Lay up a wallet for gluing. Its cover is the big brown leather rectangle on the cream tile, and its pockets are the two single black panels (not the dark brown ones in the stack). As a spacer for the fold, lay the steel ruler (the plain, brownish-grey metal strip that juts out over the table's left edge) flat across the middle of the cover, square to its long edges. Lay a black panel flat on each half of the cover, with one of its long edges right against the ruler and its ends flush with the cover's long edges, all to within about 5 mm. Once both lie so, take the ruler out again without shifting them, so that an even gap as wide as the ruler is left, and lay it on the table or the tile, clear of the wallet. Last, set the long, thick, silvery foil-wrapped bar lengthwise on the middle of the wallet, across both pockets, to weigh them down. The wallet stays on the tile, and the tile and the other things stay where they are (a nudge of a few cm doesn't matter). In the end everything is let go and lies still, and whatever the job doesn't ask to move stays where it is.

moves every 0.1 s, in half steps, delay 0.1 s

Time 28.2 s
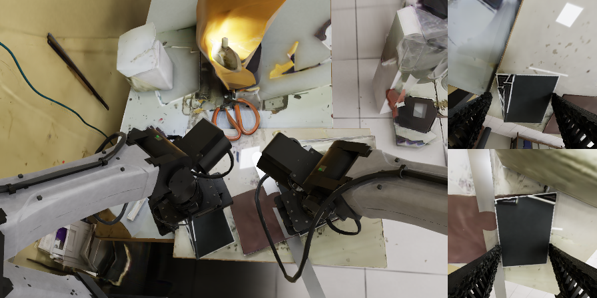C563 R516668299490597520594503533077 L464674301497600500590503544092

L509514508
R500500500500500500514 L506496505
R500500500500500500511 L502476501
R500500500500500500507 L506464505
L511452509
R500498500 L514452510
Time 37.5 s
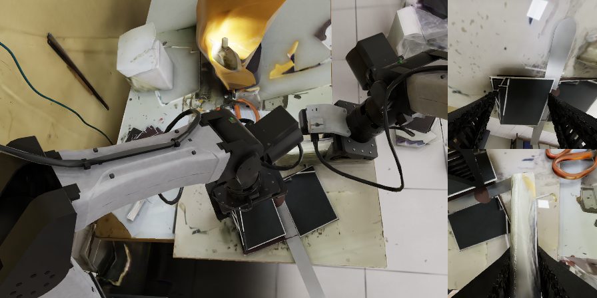C563 R525665326448585495500506600034 L490670305499600502592500540081

L488516487495496504490
L488516487495498504490
L489512491
L494508494
L497504497
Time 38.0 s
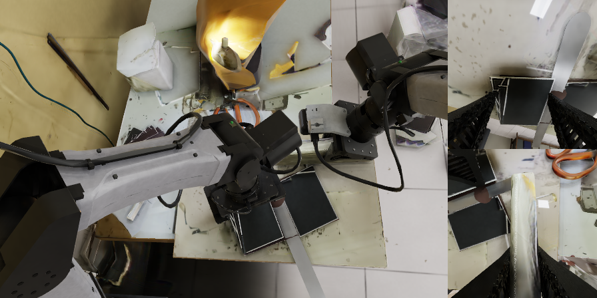C563 R525665326448585495500506600034 L488672304497600501591502541081

hold
hold
hold
L499500498499500498514
L499500498500500500510
L500498500500500500506
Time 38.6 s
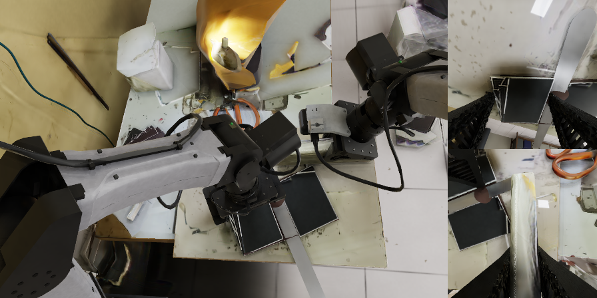C563 R525665326448585495500506600034 L488672304497600500591502541087

L502496501
L502496501
L502496501
L502496501
L502496501
L502494501
L502490501
L502474501
L502460499
L514434483500500500494
L523414466500502500494
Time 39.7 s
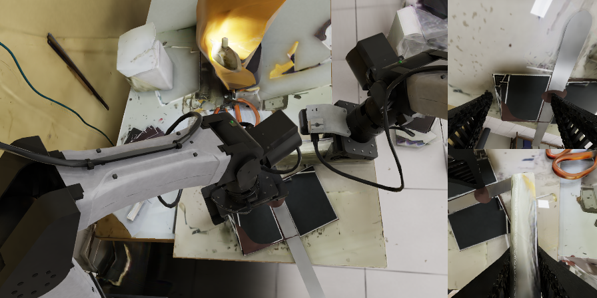C563 R525665326448585495500506600034 L489671304497600500591502541089

L547430429500504500484
L562454403500504500487
L568480387499502502480
L572492388499498502486
L573504396499496502481
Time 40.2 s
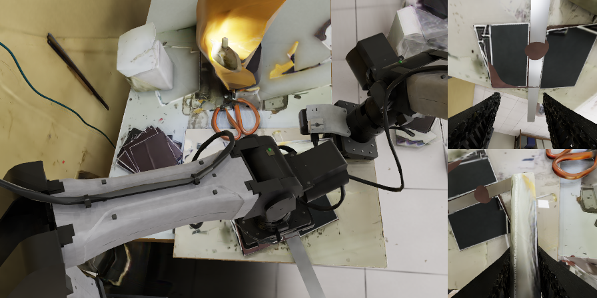C563 R525665326448585495500506600034 L502662288499600501594500534063

L572514401499494504488
L549526427500492506491
L530534453499490504500
L507530483501490504500
L504526499501490502500
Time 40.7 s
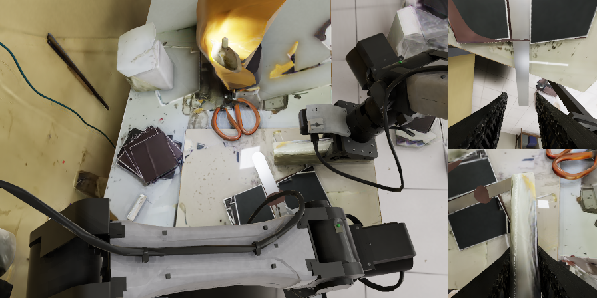C563 R525665326448585495500506600034 L514667271497600501594503534045

L502518501
L499516502
L497512503
L497512503
L497512503
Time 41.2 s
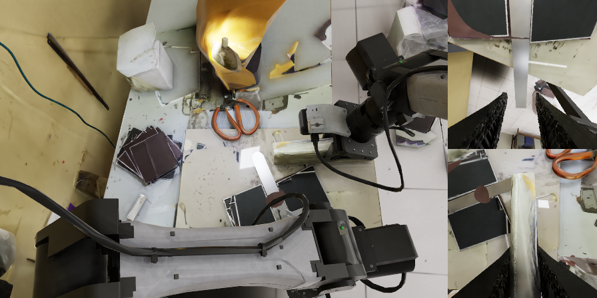C563 R525665326448585495500506600034 L515668271497600501593502537045

L497510503
L494508502
L494504502
L496502501
hold
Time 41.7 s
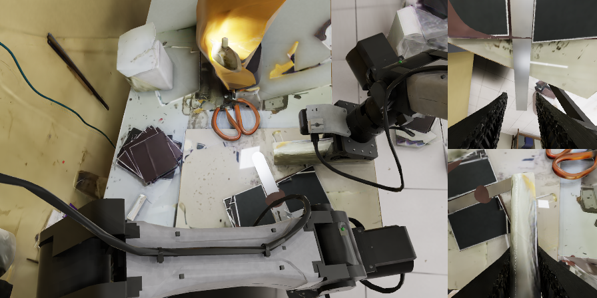C563 R525665326448585495500506600034 L515669271496600501593503537045

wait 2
L500514500
L500528500
L500536500502498499500
L502538499
L506528500
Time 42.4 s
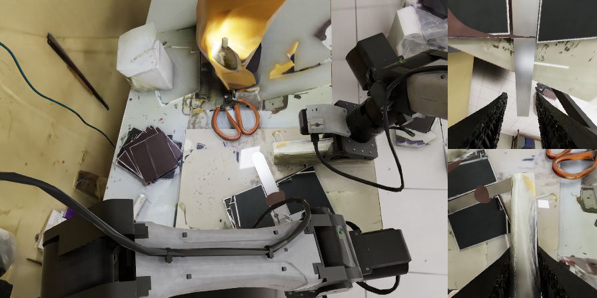C563 R525665326448585495500506600034 L514673270496600500593504537045

L509520501
L507510502
L505506503
hold
hold
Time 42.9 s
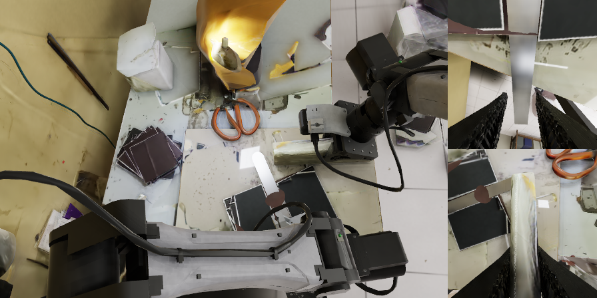C563 R525665326448585495500506600034 L514676270497600501592503538045

hold
hold
L498502501502500501460
L498500501502500499460
L500500500500500500477
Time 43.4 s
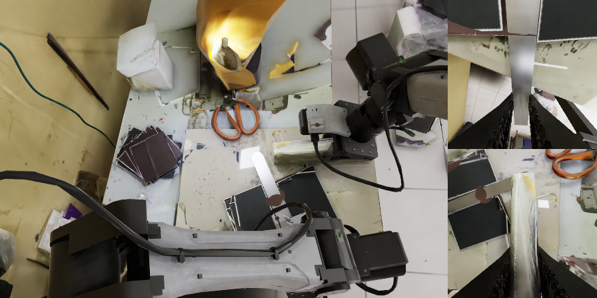C563 R525665326448585495500506600034 L515677271497600501592502538024

L499500498500500500477
L499500498500500500477
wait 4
L500498500502500501490
L500496500505500503490
L498492501507500502490
L498486501509502503490
L499470502507500504490
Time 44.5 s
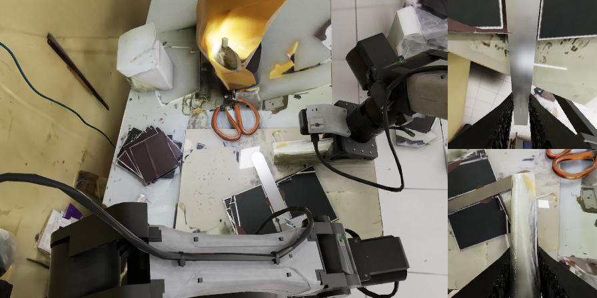C563 R525665326448585495500506600034 L515677270497600503592502538024

L497454505505500503490
L492416507
L488382508504502499490
R501488502 L436386509501512498490
R499476504 L383400513501520496490
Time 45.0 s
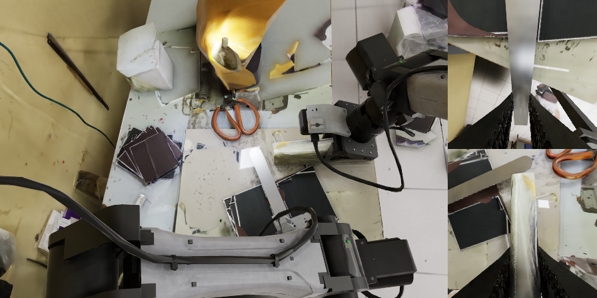C563 R525665326448585495500506600034 L513671270494600505592504538024

R499444504 L333434514500530500490
R498412507 L315462517499534504490
R473402485506488500490 L323478516499538502490
R447408458509476501490 L331482514498540499490
R425440420506464500490 L349498511497540497490
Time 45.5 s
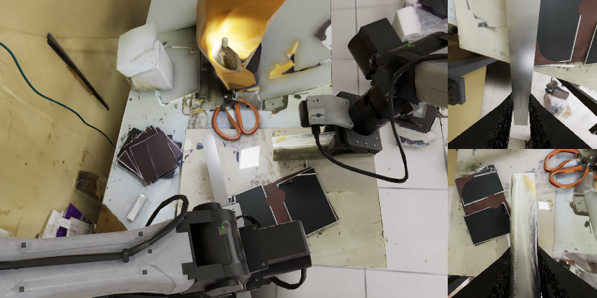C563 R523654324448585493497506600034 L478662272496600505597503524024

R411468400505456496490 L366516506496540499490
R414490403506456498490 L416538499494534500490
R421504413508460498490 L456552494492526500490
R448524441506476498490 L495550497494520495490
R465536467508486500490 L518544503496514489490
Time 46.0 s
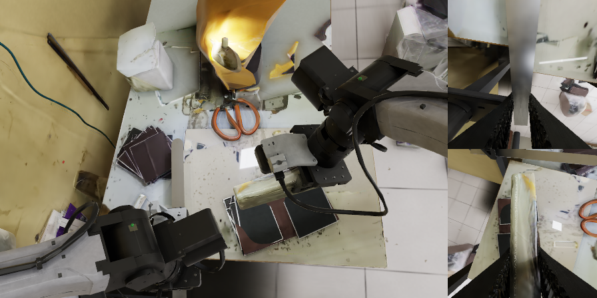C563 R507651304452585479471507596034 L458670272492600503599508511024

R479534494509496501490 L525530507498508486490
R479524513511500503490 L527518506500506485490
R477510522514502504490 L527506506500504487490
R479506521514502504490 L523500506501504489490
R485508519511502501490 L518496503499504490490
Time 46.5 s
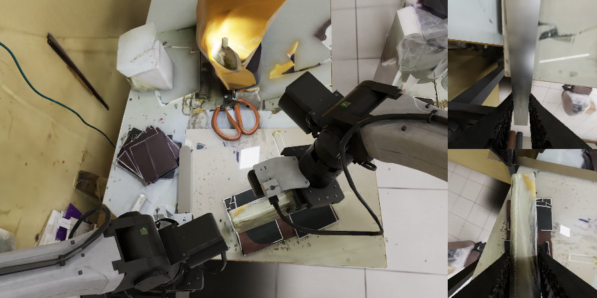C563 R505656299453585476467508594034 L459676272494600502599506508024

R487506519511502501490 L515494502499504490490
R487504519511502501490 L513494500498504492490
R487504519511502501490 L513494500498504492490
R490504516508502500490 L513492502500504492490
R495506512 L511492503500502494490
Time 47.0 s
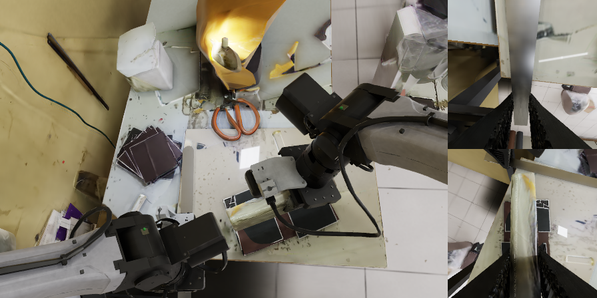C563 R504656300453586479467506594034 L459677272495600502600505507024

R499504509 L509494503
R499504504 L507494504
R499504502 L507494504
L505496503
L505496503
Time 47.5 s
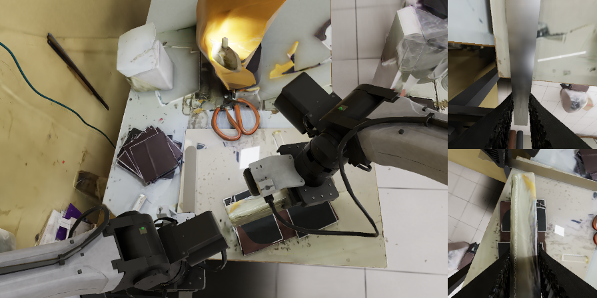C563 R503656301453586481468503595034 L460676272497600501600503506024

L505496503
L505496503
L505496503
L505496503
hold
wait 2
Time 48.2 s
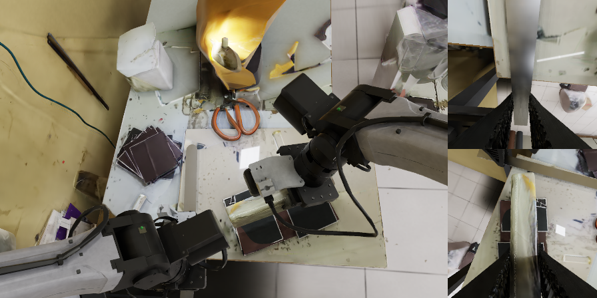C563 R503657301453586481468504595034 L461676273498600502600502506024

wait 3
L498504499496500501490
L498506499494500500490
L498506499494500500520
L499506498496502501520
L499506496496504501517
L499506496
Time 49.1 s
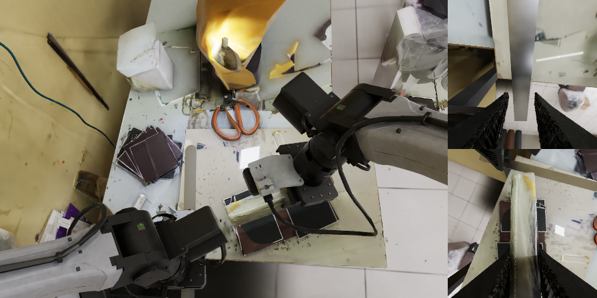C563 R503656302453586481468504595034 L461675273498600501600502508042

L499506496
L499506496
R504488505 L499504498
R509478514
R527472548500506500490 L498498499
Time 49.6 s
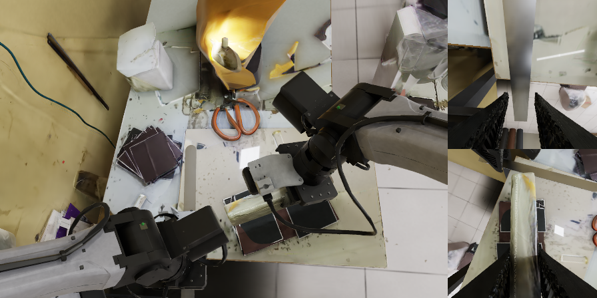C563 R502655302453586481468503595034 L461676273498600499600502506042

R551476572498512499490 L498494499
R576492598495520497490 L498476499
R586502603493524498490 L498458499
R584506598493522498490 L509422503501508504500
R581504592494520500490 L517396507500518506500
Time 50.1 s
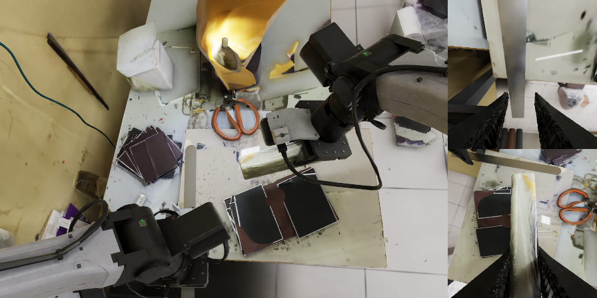C563 R512652322451586490481501598034 L463673274500600500600500506042

R569502581494518502490 L550414518500544513510
R562500571494516502490 L568450525498566521510
R547502544492510502490 L582486529498582528513
R533502527492506502490 L589496538502590527508
R520502504492502502490 L598484545508594519511
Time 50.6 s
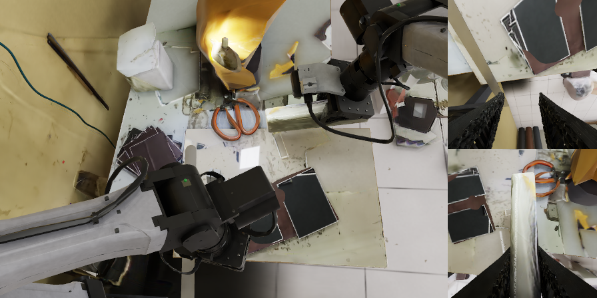C563 R524652340450587498496500600034 L482660280498600500597502476057

R513500494492500502490 L603482548510596518507
R509500489492498502490 L598486547512596519511
R509500489492498502490 L596490548513596521508
R508500491495498504490 L592502547513594523511
R507500489495500504490 L592512547513592523507
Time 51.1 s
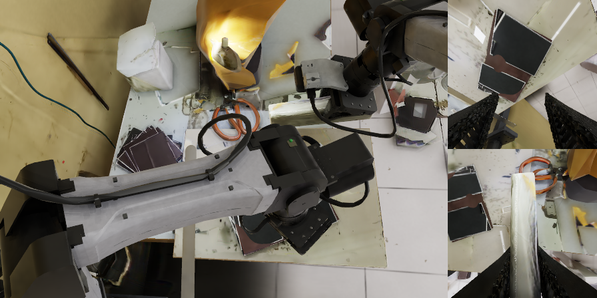C563 R525652341450587497496501600034 L512657291499600510565508424076

R508500491 L560536532511570522500
R506502492 L528556517506546521500
R503502491 L499552502503526518500
R501502491 L501542504504514511500
R500502494 L503524503506508505500
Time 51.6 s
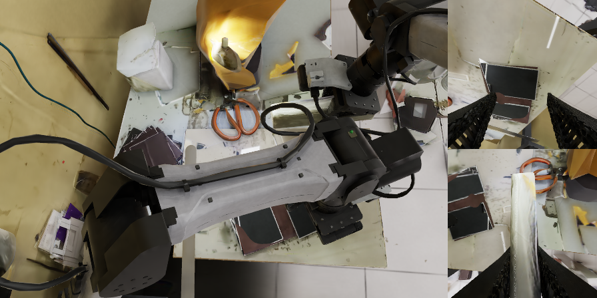C563 R526652341449586496496502600034 L520664295495599512541513410079

R500504494 L502516501506506505500
R502504493 L500514500506504505500
R501502496 L498514499504502505500
L498514499504502505500
R499494502 L496514499504502505500
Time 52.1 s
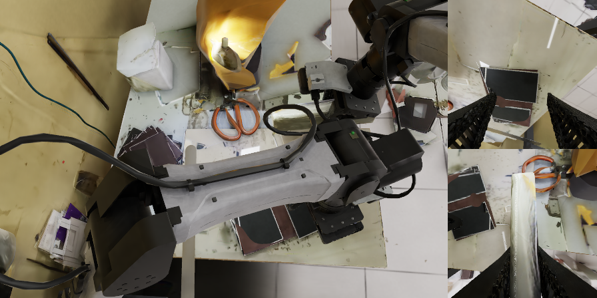C563 R526653340449586495496504600034 L521665295496599513539514409079

R499494502 L495514497504502505500
R499494502 L495510497
R499496502 L495510497
R499496502 L493508498
R499496502 L493506498
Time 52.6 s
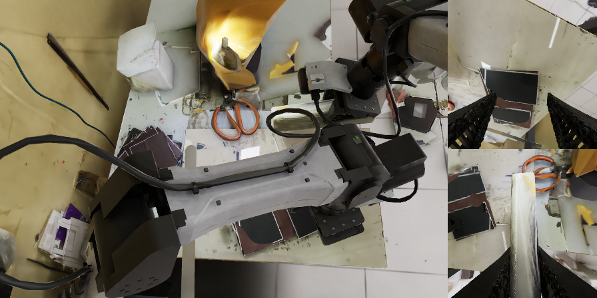C563 R526653340449586495496504600034 L521666295495599515538516409079

R499496502 L496504499
R499496502
R499496502
R499496502
R501496502
R501496502
R501496502
R499496502
R501496502
R501496502
R501496502
R501496502
R499496502
R501496502
R501496502 L500510500
R501496502 L502522501
L502530501
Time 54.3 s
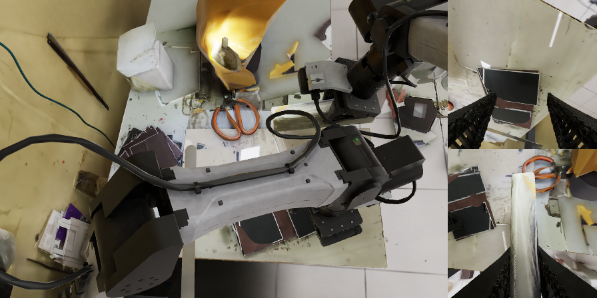C563 R526653340449586495496504600034 L521667295494599515537516409079

L502536501
L502530501
L503522503
L503514503
L501510504
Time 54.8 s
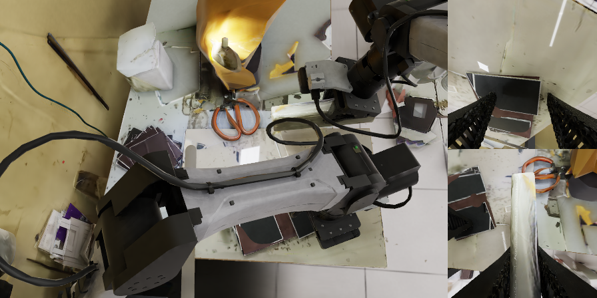C563 R526653340449586495496504600034 L521673295493599515537516409079

L500508506
L496506507
L495506510
L495504512
L494504514
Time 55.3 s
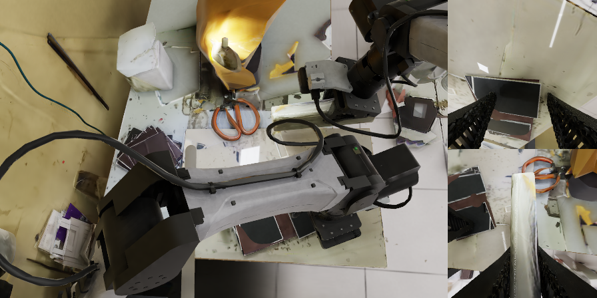C563 R526653340449586495496504600034 L521673295494599515537516409079

L493504517
L493504517
L493504519
L495502516
L494502514
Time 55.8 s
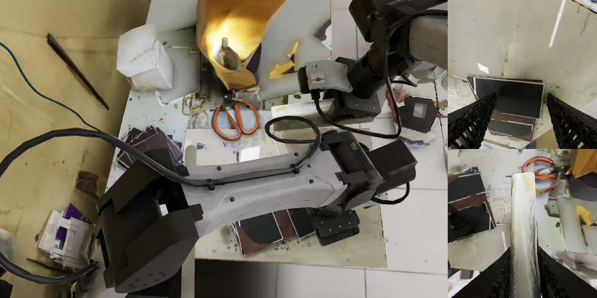C563 R526653340449586495496504600034 L521673296495599514537515408079

L496502514
L496502514
L496502514
L496502514
L497502511
L498502507
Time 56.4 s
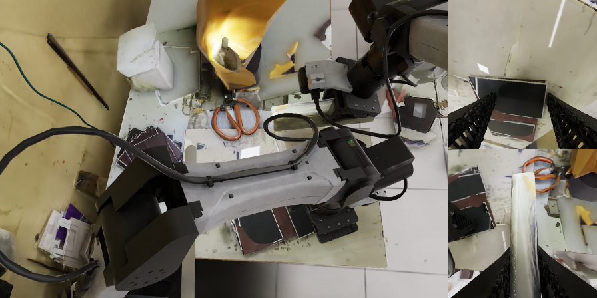C563 R526653340449586495496504600034 L521673297495599514537515408079

L499502504
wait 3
L499502504
L498502507
L498502507
L497502509
L496502507
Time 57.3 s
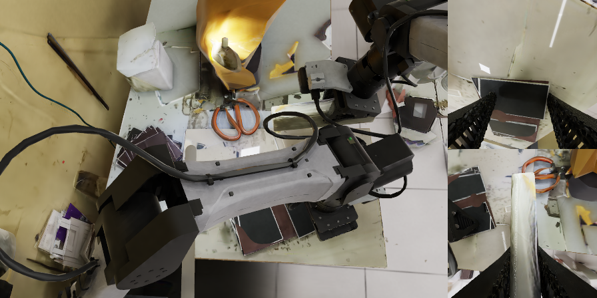C563 R526653340449586495496504600034 L521673298495599515537516408079

L498502507
L497502503
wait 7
L499498496
L501496491
L504482484
L504468480
L503426476
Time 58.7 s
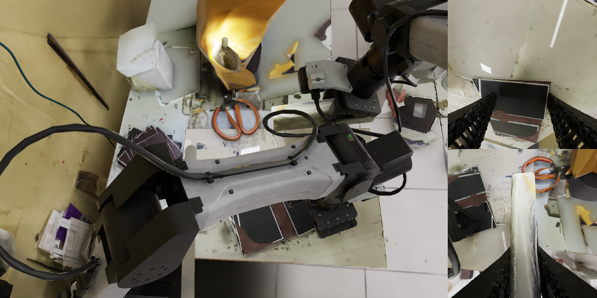C563 R526653340449586495496504600034 L520673300494599516537517409079

L500388473
L453376464495488497500
L402384453491478499500
L341408444487466498500
L318422445487460491500
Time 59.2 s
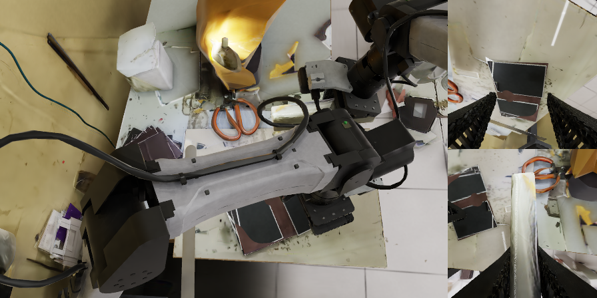C563 R526653340449586495496504600034 L513662298491598515540518410079

R488500481500494500490 L311444449487454485500
R475498460500490500490 L324458451488452481500
R453496420500480500490 L339468453489454476500
R429496386498472501490 L344472456490454474500
R415496367498466501490 L357476458492458475500
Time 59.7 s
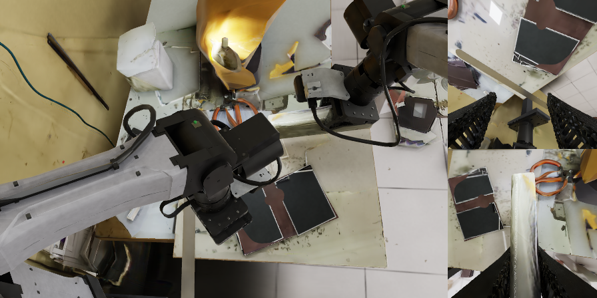C563 R523652333450586492491504600034 L472655293487599507565514426079

R415498367500466500490 L369480456493466477500
R425506379500472500490 L403484456492478481500
R433514389500478500490 L425488454489488485500
R450528419498488501490 L464492459490500486500
R464540444 L490494461490506488500
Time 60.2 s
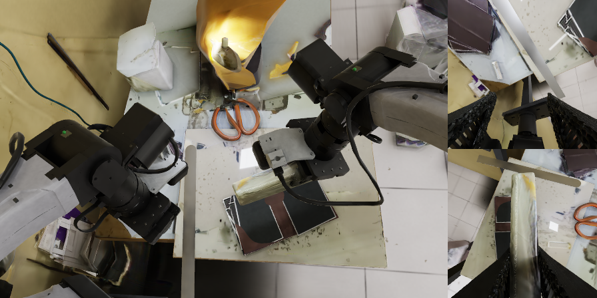C563 R506650307453586480467504594034 L448652292493600505583508445079

R481538472 L506494465493508490500
R487532485 L508492466493506490500
R489518493 L508492466493506490500
R490510495 L507492467493506490500
R494508495 L506494473495504491500
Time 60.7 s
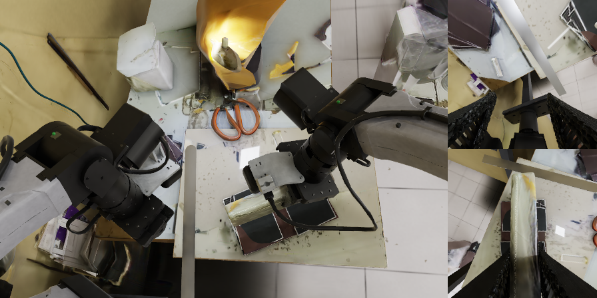C563 R503655302453586479467505594034 L446652290495600502583506444079

R496508495 L504496480496504495500
R498508494 L505498488
R498508492 L503500495
R498508494
R499504496
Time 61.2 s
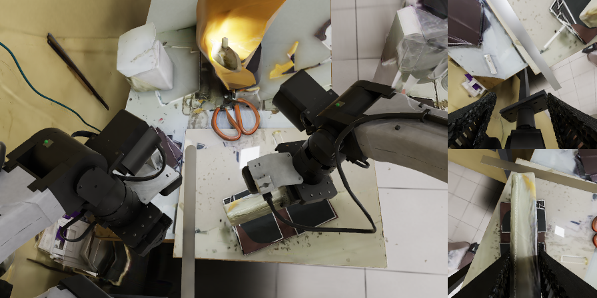C563 R503656302453586480467504594034 L447651287498600500582502442079

hold
hold
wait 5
R502508499
R501516498
R499524498500498500490
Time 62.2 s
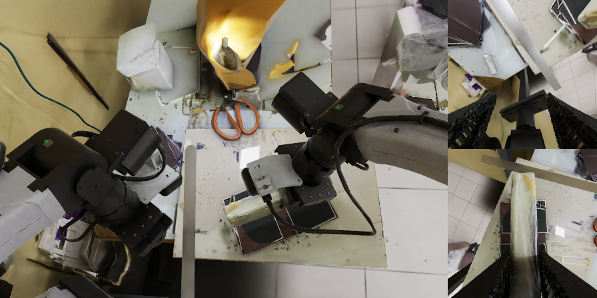C563 R503657301453586480467504594034 L447651287498600500582502442079

R498528501
R495528504
R497532503
R497534503
R496536501
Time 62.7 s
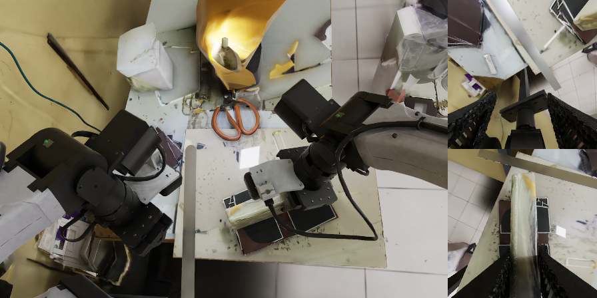C563 R503660301452586481467503594034 L447651287498600500582502442079

R496534501
R496534501
R498534501
R499534498496498495490
R501532498494498495490
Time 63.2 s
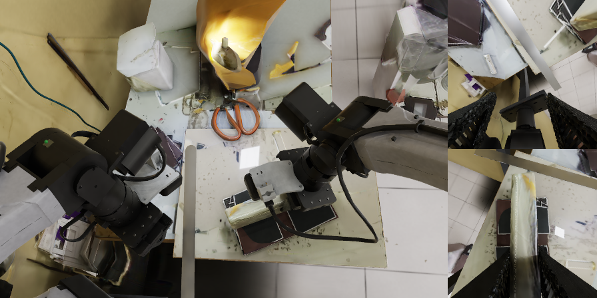C563 R502661302451585482467501594034 L447651287498600500582502442079

R501532498494498495490
R501532498494498495534
R501532498494498495534
R503528497494498495528
R505522494494498495500
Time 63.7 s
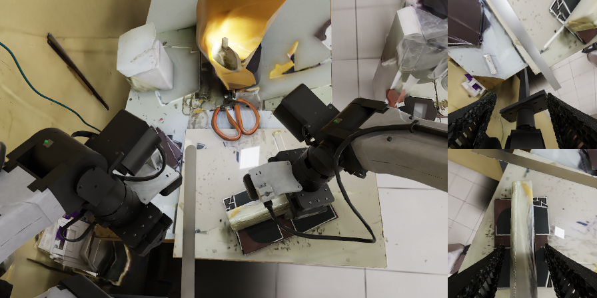C563 R502663302451585482467501594066 L447651287498600500582502442079

R505512494496498495500
R505506494
R503502495
R503502495
R503502497
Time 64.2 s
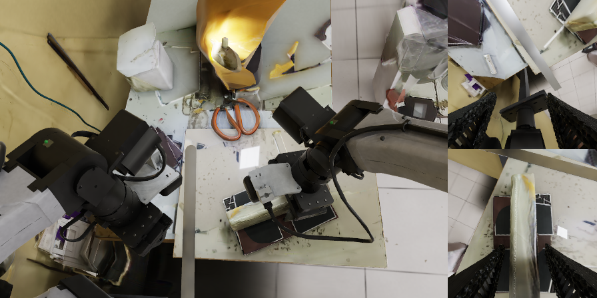C563 R502665302452586481467503594066 L447651287498600500582502442079

R508490500
R513478502
R525448507
R535418512
R533388519
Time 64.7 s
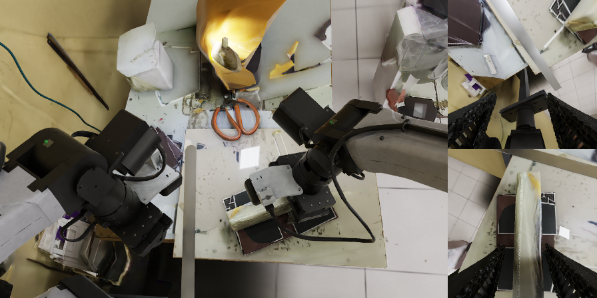C563 R503664301454586479465505594066 L447651287498600500582502442079

R530368522504504505500
R522382512
R521406500
R520440492
R518458490
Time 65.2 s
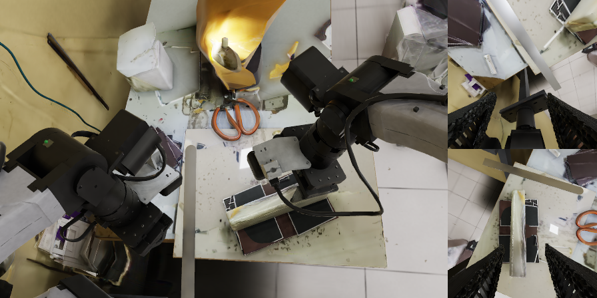C563 R505648305453586481465502594066 L447651287498600500582502442079

R515464495
R510462499
R509462501
R507462504502502506500
R505464503504502505500
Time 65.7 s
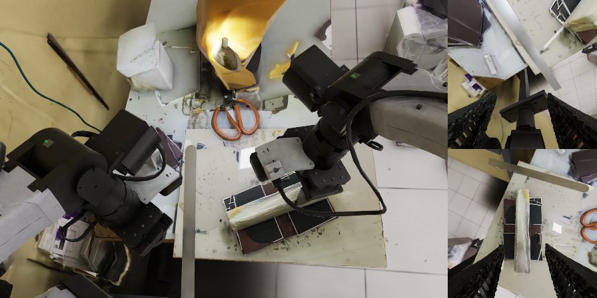C563 R507647304455587479466505594066 L447651287498600500582502442079

R501474502
R499488498
hold
R499504498
R498504501
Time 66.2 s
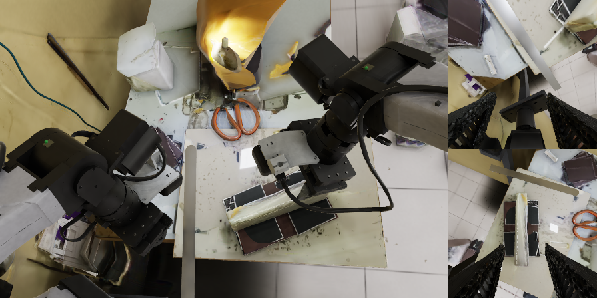C563 R508643305453586480466503594066 L447651287498600500582502442079

R498504501
hold
R498504501
hold
hold
